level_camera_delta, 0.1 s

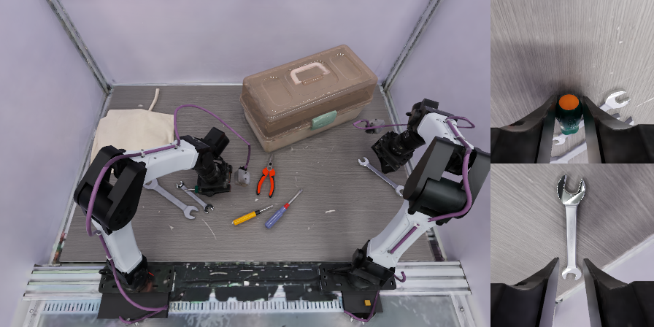R 447 799 442, -16 97 18, 74 -1 67, 32. L -121 846 386, 24 97 0, -2 0 -100, 34. Camera 864, -1 87 49, 100 1 0

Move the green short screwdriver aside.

R500500500500500500501 L499497498500500500466
